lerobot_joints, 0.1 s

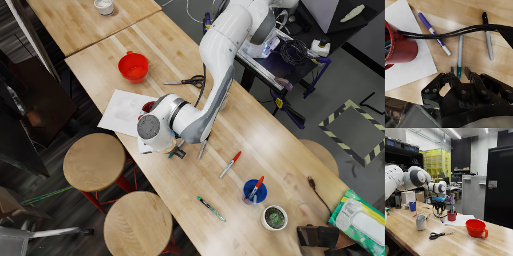R joints 25 59 -17 -58 16 102 -3, 689 195 14, -22 -5 -98, -20 98 0, 39. Camera 886 531 962, -30 -34 -89, -75 66 0
{"j1.pos": 25.2, "j2.pos": 59.3, "j3.pos": -17.4, "j4.pos": -57.8, "j5.pos": 16.0, "j6.pos": 102.4, "j7.pos": -3.0, "grip.pos": 45}

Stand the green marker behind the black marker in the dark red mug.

{"j1.pos": 25.8, "j2.pos": 57.1, "j3.pos": -17.5, "j4.pos": -62.2, "j5.pos": 16.3, "j6.pos": 105.2, "j7.pos": -3.4, "grip.pos": 45}
